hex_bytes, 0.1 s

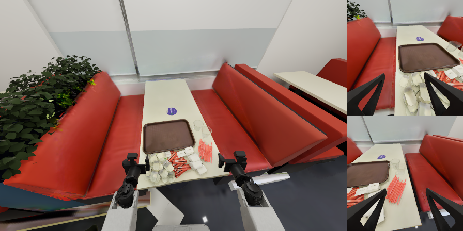R 306 600 298, -1 32 95, 100 0 1, 89. L -197 614 291, -3 35 94, 100 1 3, 89. Base. Camera 788, 0 70 72, 100 0 0

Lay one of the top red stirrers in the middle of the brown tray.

80080080080080080002A80080080080080080002A8417FA803
